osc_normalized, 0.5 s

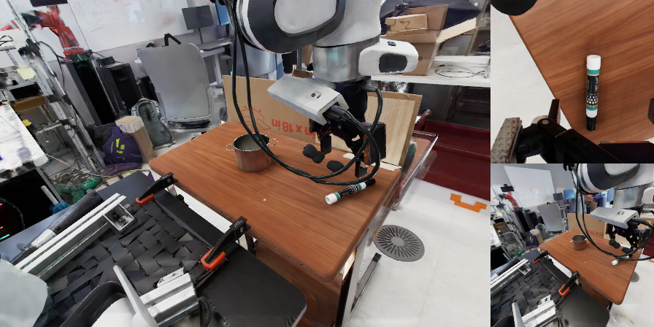R 549 -213 85, 7 -3 -100, 36 93 0, 87. Camera 181 -380 352, 53 65 -54, 72 -69 -13

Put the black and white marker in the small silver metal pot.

[0.001, 0.002, 0.000, 0.000, 0.000, 0.000, -1.00]
